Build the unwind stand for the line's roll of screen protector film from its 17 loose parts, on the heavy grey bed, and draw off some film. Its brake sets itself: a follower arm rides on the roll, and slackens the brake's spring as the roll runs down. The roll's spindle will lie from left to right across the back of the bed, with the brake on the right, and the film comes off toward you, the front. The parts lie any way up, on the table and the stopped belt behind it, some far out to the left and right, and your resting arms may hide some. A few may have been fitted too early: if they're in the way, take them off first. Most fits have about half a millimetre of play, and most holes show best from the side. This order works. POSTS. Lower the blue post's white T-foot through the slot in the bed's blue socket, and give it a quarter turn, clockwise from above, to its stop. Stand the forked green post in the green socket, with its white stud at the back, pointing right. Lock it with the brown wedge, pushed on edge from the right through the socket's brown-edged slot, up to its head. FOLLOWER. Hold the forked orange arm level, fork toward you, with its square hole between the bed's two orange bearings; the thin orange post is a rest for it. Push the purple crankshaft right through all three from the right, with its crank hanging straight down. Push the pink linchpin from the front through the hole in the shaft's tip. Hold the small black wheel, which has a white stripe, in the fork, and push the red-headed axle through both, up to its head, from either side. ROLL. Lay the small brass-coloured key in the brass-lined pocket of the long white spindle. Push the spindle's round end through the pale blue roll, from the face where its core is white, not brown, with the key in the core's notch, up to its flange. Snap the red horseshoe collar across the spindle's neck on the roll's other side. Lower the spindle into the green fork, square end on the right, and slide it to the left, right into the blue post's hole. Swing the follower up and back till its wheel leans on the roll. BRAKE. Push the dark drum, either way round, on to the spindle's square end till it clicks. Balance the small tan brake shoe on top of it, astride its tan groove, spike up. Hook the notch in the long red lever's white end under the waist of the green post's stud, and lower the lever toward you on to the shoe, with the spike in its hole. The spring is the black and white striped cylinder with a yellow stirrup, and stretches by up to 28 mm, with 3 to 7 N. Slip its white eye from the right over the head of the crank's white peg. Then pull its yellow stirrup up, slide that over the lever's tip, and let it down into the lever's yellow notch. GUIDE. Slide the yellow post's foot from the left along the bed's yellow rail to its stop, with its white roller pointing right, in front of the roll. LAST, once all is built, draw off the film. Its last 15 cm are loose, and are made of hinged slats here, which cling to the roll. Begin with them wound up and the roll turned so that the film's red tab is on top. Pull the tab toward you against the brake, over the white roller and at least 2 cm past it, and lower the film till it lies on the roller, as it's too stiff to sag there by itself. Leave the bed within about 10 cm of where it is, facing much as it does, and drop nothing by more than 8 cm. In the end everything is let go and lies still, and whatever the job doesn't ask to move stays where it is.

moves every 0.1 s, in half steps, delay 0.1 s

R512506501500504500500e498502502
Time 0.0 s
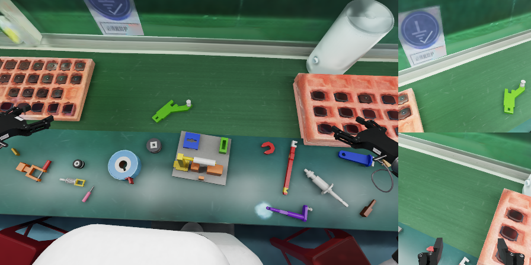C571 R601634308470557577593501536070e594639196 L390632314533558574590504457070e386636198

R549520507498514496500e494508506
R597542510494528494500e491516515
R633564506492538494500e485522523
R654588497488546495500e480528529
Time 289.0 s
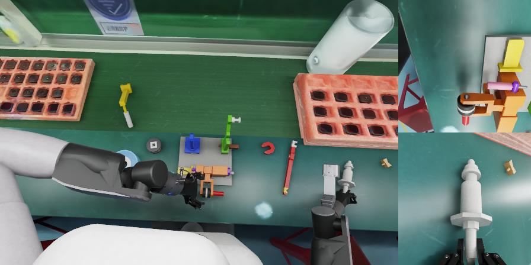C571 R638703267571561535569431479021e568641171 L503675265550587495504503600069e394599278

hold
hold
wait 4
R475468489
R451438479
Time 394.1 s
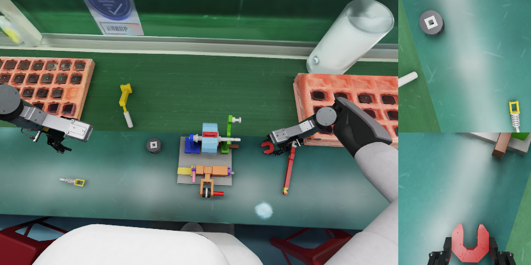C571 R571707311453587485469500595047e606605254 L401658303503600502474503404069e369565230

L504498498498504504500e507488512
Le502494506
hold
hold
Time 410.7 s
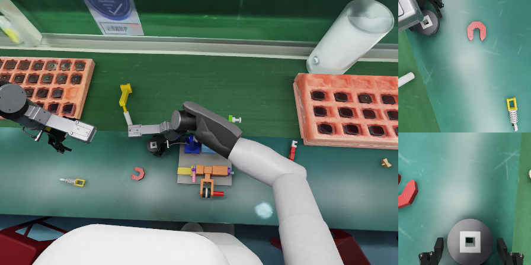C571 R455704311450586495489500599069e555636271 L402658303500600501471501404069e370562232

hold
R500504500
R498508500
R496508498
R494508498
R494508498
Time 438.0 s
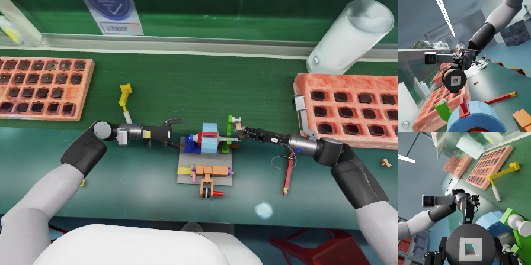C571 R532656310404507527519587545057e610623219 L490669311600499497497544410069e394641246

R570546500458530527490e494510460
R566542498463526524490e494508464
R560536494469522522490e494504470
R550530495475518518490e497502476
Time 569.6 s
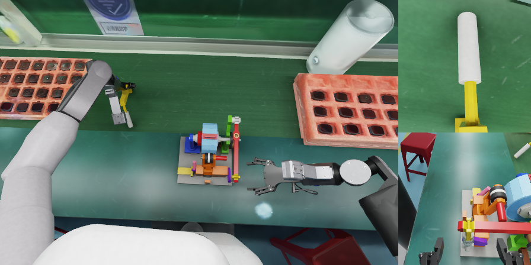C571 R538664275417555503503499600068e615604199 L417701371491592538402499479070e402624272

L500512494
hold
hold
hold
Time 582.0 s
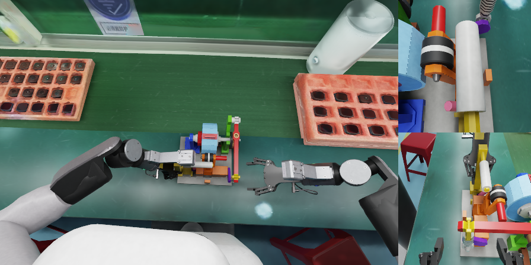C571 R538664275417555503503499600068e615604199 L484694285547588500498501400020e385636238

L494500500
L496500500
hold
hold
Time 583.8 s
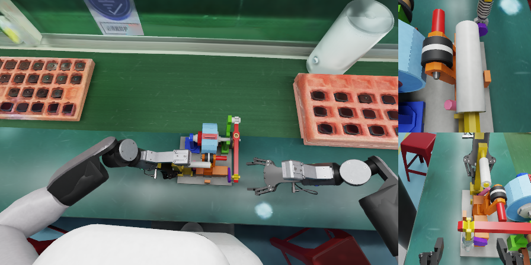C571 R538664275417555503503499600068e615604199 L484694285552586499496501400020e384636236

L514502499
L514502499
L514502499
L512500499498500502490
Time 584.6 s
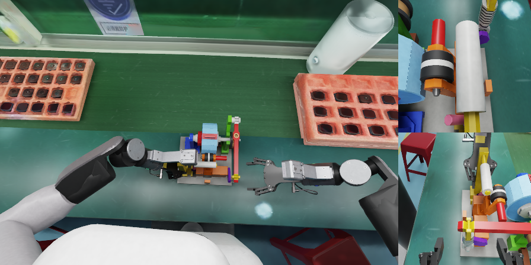C571 R538664275417555503503499600068e615604199 L488694285551586499497500400020e388638239

L512500497
L510500499
L512500499
L510500499
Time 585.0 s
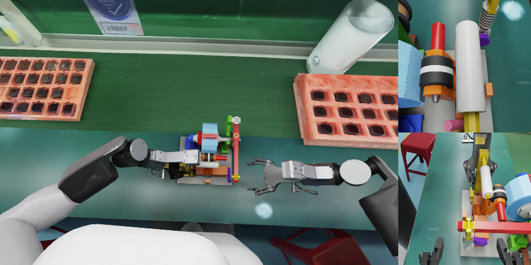C571 R538664275417555503503499600068e615604199 L489694285550587499497501400020e389639240

L510500497
L508500500
L508500500
L508500500
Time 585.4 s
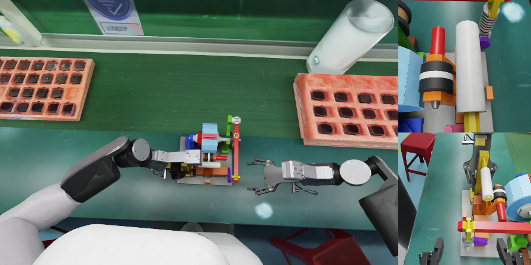C571 R538664275417555503503499600068e615604199 L491694285550587499497501400020e390640240

L508500500
L506500498
L508500498500502500490
L510500497502504502490
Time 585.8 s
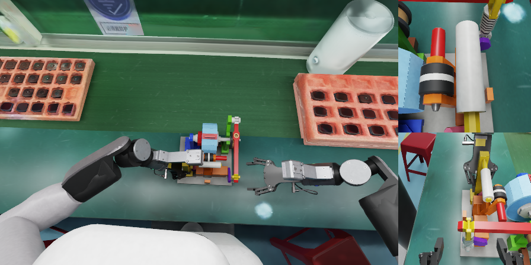C571 R538664275417555503503499600068e615604199 L491694285550587499497500400020e390640241

L510500497
L508500498
L500500500500500500490
hold
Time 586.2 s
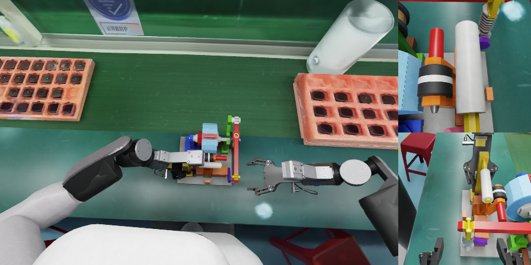C571 R538664275417555503503499600068e615604199 L491694285549587499496501400020e390640242

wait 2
L504500500
L504500500
L506500500
L508500500
L510500499502504500490
L512498497504508498490
L512498497504506496490
L500500500500500500490
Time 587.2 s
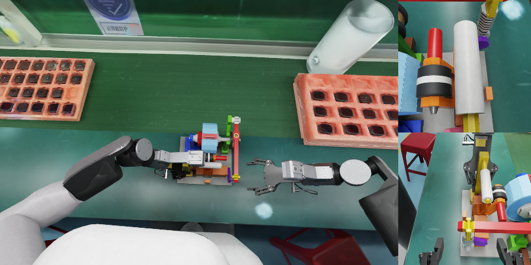C571 R538664275417555503503499600068e615604199 L491694285548588499495501400020e390640242

hold
hold
hold
hold
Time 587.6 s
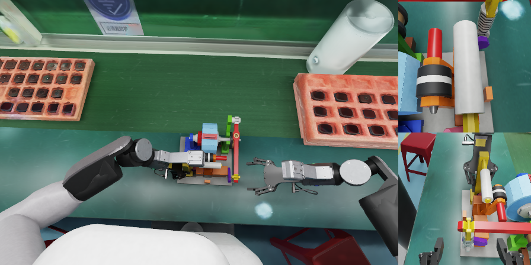C571 R538664275417555503503499600068e615604199 L491694285548588499495501400020e390640242

L504500500500502496490
L506500498
L508502498500500494490
L510502499500500492490
L508502500
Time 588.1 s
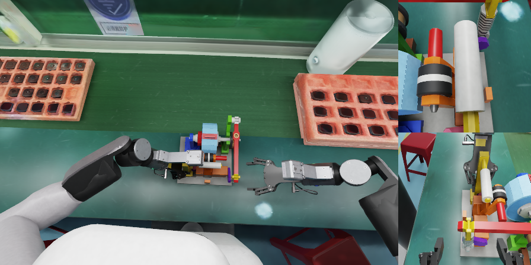C571 R538664275417555503503499600068e615604199 L491694285550587498495501400020e390640241

L500500500500500500490
hold
hold
hold
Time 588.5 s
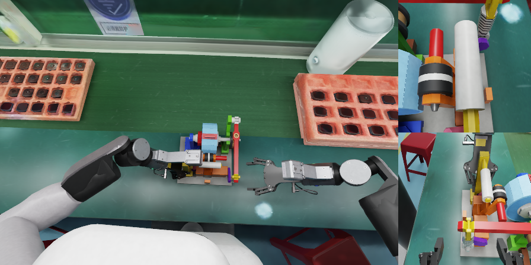C571 R538664275417555503503499600068e615604199 L491694285551586498495501400020e390640241

hold
L502500500500500498524
L502500500500500498524
L500500500500500500519
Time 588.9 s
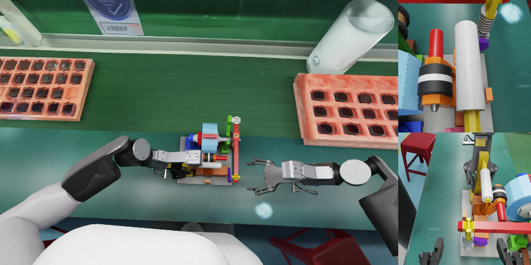C571 R538664275417555503503499600068e615604199 L491694285551586498495501400031e390640241

hold
hold
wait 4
L484472499
L466442502
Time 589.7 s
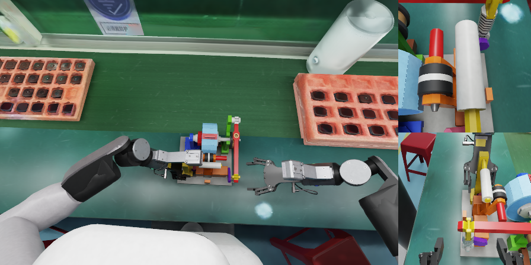C571 R538664275417555503503499600068e615604199 L491693284551586498495500400042e389639241

L460424508
L466422508
L478418507502500500527
L484416507502500500527e476452528
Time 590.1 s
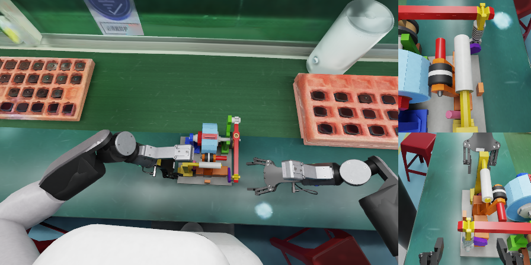C571 R538664275417555503503499600068e615604199 L485679284551586497495499400047e384633241

L493448508504500500518e481464521
L493484510
hold
hold
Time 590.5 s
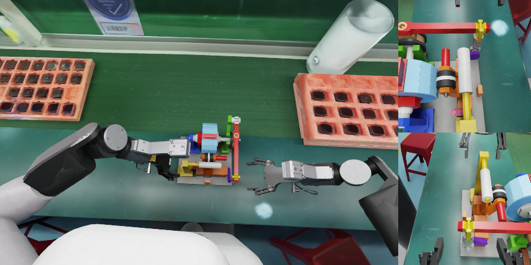C571 R538664275417555503503499600068e615604199 L484671285551586498495501400069e381628245

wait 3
L500492504500502498500e496492502
L501472516499508490500e487474511
L500444532503512482500e477452515
L495422548507510476500e473440514
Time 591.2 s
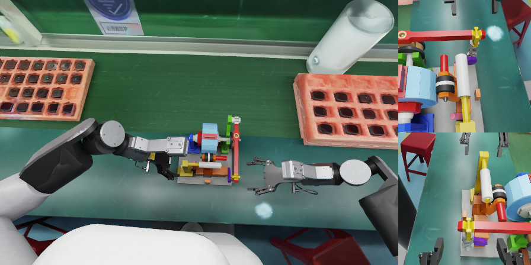C571 R538664275417555503503499600068e615604199 L485667286556583495490500400069e380625246

L495416550507508476500e475444510
L492438541505504484500e484460507
L495470520504500494500e492482502
L498494506
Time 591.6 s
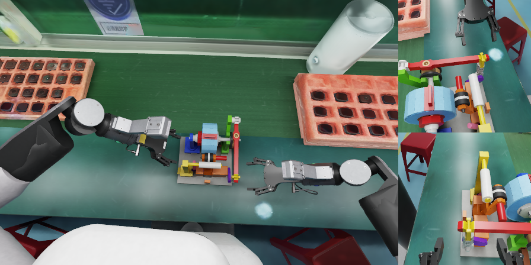C571 R538664275417555503503499600068e615604199 L484653293567574494485506401069e376616248

hold
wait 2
L506500504500502496500e502506500
L523504515501504486500e510522501
L544510527502504472500e522544501
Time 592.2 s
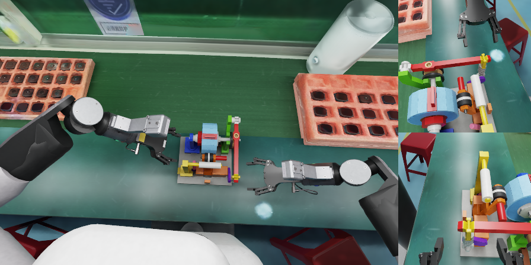C571 R538664275417555503503499600068e615604199 L485653294569572494485507401070e376617248

L560518536504502462500e532562496
L564524538503500456500e541574489
L562528536501496454500e547578481
L552532535499492454500e548576473
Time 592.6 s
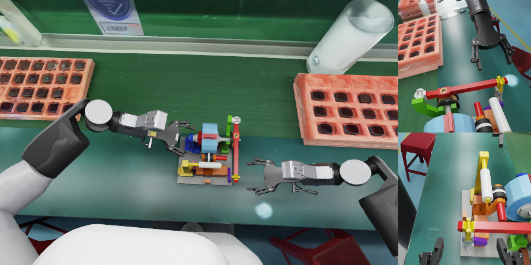C571 R538664275417555503503499600068e615604199 L497655302586551496486515402070e382628247

L540534526500490460500e546566469
L527532518498490468500e536552470
L517520509499492480500e525532480
L506510506500496492500e511514491
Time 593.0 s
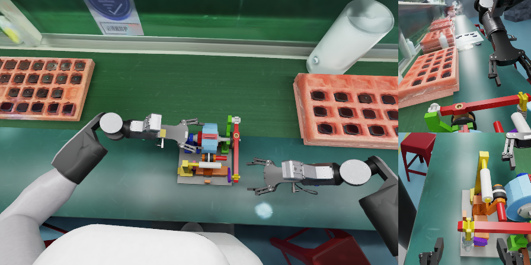C571 R538664275417555503503499600068e615604199 L504660306596527501496518402070e390639242

hold
hold
hold
hold
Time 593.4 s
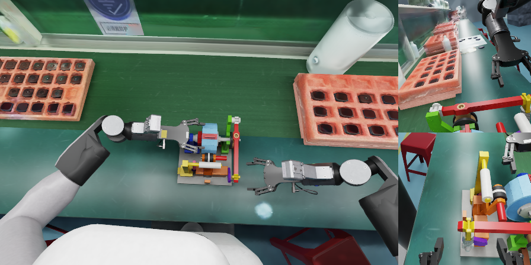C571 R538664275417555503503499600068e615604199 L505661307597525502497518402070e391641241

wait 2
L502500500500500500460
L506502500500500500460
L508502500500500500469
L510502499500500500488
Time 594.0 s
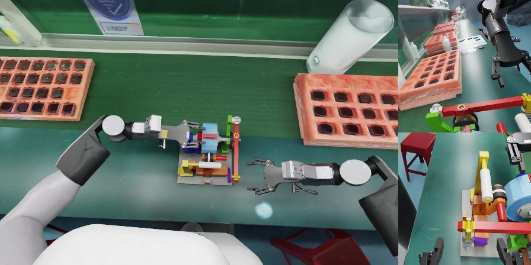C571 R538664275417555503503499600068e615604199 L505661307597525502497519402034e392641241

L510504499
L510504499
L510504499
L510504499
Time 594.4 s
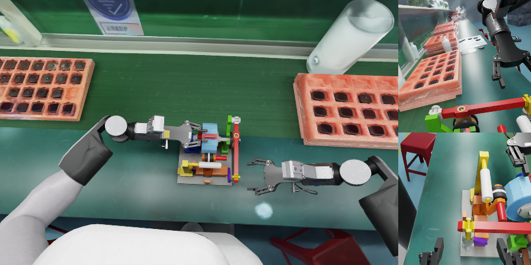C571 R538664275417555503503499600068e615604199 L507661307597525502497519402027e393642242

L510504499
L510504499
L510504499
L510504499
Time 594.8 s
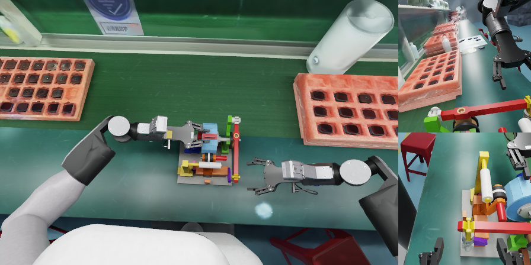C571 R538664275417555503503499600068e615604199 L509662307597525502497519402027e394642242

L510502499500498500500
L506502500
L508502496500500500489
L510504497498500500489
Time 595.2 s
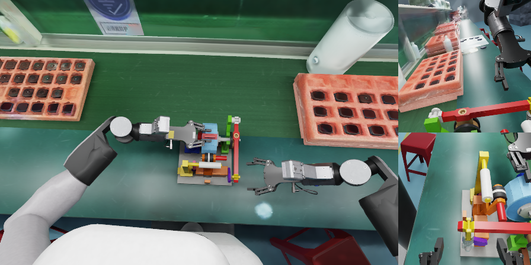C571 R538664275417555503503499600068e615604199 L510662307597525503498519402025e395643242

L510504497498500500493
L506502500
hold
hold
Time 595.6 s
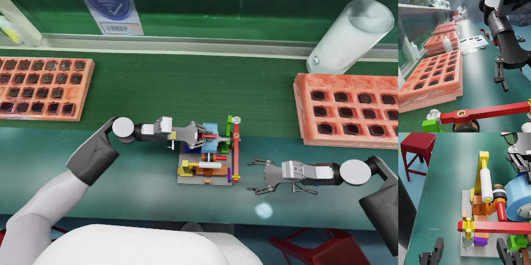C571 R538664275417555503503499600068e615604199 L512662307597525503498519402017e395644242

hold
L500504498500500500483
L500504498500500500483
L500502498500500500492
L500502498500500500494
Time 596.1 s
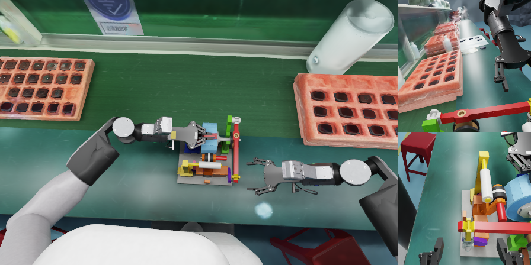C571 R538664275417555503503499600068e615604199 L512662307597525503498519402007e395644242

L500502498500500500494
L500502498500500500494
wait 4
L499498490492500500494
L499494482486500501494
L499490478484500501494
L499488478484500501494
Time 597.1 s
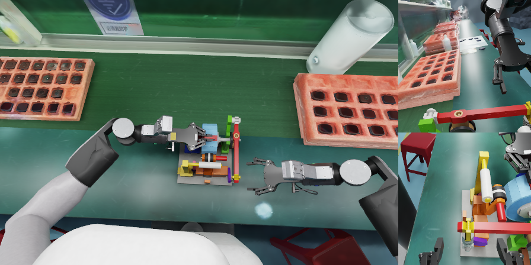C571 R538664275417555503503499600068e615604199 L512662305597525502499513401006e395643242

L499486476484502499494
L499488476486502499494
L500490472492500498494
L500490470
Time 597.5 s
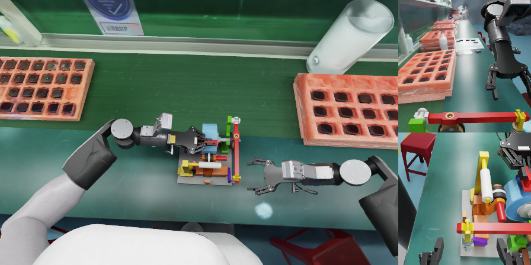C571 R538664275417555503503499600068e615604199 L512660301597526500499503400006e393643240

L498492468
L498492468
L498494468
L500494468
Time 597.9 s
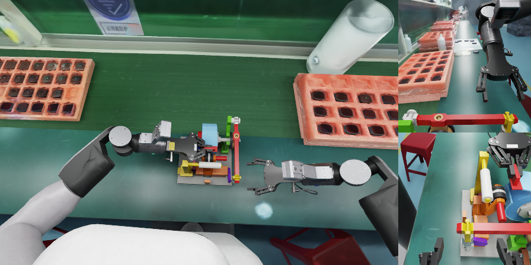C571 R538664275417555503503499600068e615604199 L511660295597526500499502400006e391642236

L500494468
L498494468
L498496468
L498496470
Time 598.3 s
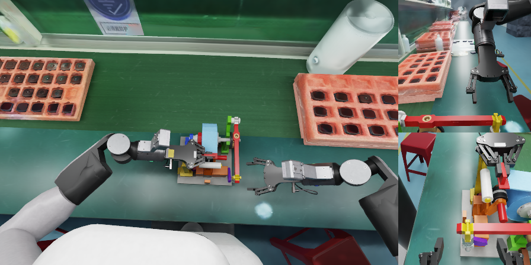C571 R538664275417555503503499600068e615604199 L511659289597525500499502400007e388641233

L500498470
L500498468
L498498466
L498498466
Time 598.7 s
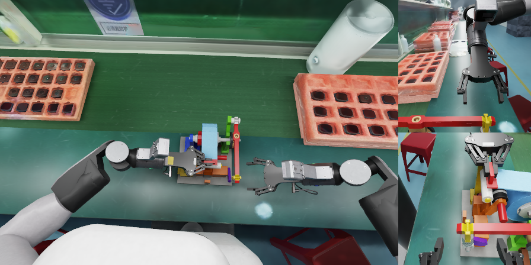C571 R538664275417555503503499600068e615604199 L511659284597525500499502400007e386640230

L499498478
L499500480
L499500478
L499500478
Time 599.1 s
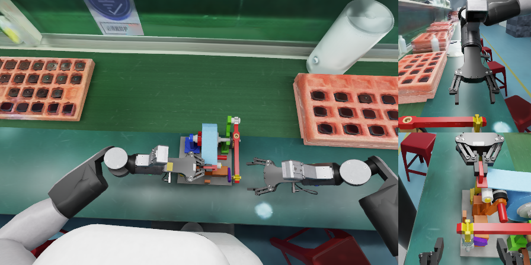C571 R538664275417555503503499600068e615604199 L511659280597525500499502400007e385638227

L501500480
L501500480
L499500478
L499500478
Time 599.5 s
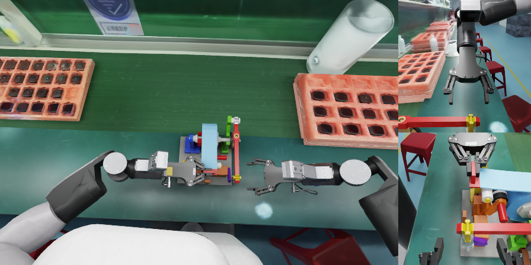C571 R538664275417555503503499600068e615604199 L511659277597525500499502400007e384638225

L501502480
L501502484
L499500484
L499498484
